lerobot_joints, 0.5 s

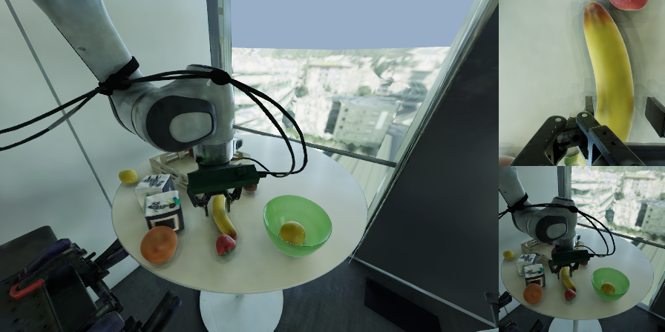R joints -24 20 11 -138 -7 158 -59, 484 -100 30, 0 2 -100, -79 61 1, 56. Camera 240 -365 377, 72 48 -50, 57 -82 3
{"j1.pos": -24.4, "j2.pos": 20.5, "j3.pos": 10.9, "j4.pos": -138.1, "j5.pos": -7.3, "j6.pos": 158.1, "j7.pos": -58.8, "grip.pos": 64}

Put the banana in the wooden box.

{"j1.pos": -22.7, "j2.pos": 23.1, "j3.pos": 9.3, "j4.pos": -136.8, "j5.pos": -9.3, "j6.pos": 159.4, "j7.pos": -57.5, "grip.pos": 63}
